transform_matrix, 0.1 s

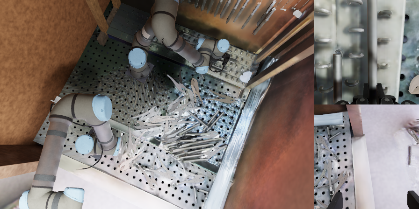R 375 -535 554, 48 0 -88, 0 -100 0, 87. L 441 609 133, 0 0 -100, 12 -99 0, 12. Camera 380 -106 1586, -9 17 -98, 88 48 0
right matrix: 0.877 0.000 0.481 0.375 0.000 -1.000 -0.001 -0.535 0.481 0.001 -0.877 0.554; gripper: 0.087
left matrix: 0.993 0.118 -0.003 0.441 0.118 -0.993 0.000 0.609 -0.003 -0.001 -1.000 0.133; gripper: 0.012

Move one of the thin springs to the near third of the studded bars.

left matrix: 0.993 0.118 0.001 0.442 0.118 -0.993 0.002 0.610 0.002 -0.002 -1.000 0.139; gripper: 0.000
